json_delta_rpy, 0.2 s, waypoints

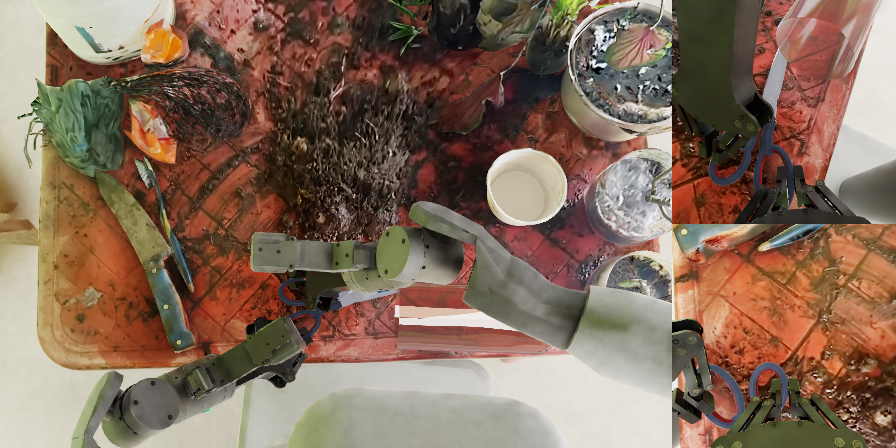R 267 123 16, -3 55 -83, 100 5 0, 7. L 193 108 16, 42 -64 -65, -84 -55 0, 6. Camera 122 60 1108, 20 2 -98, 8 -100 0

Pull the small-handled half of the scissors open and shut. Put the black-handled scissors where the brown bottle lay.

{"right": {"position": {"x": 4.3, "y": 40.4, "z": 6.2}, "rotation": {"roll": 0.2, "pitch": -0.1, "yaw": 0.2}, "grip": 0.00}, "left": {"position": {"x": 5.2, "y": 41.1, "z": 6.1}, "rotation": {"roll": 0.1, "pitch": 0.0, "yaw": 0.5}, "grip": 0.00}}
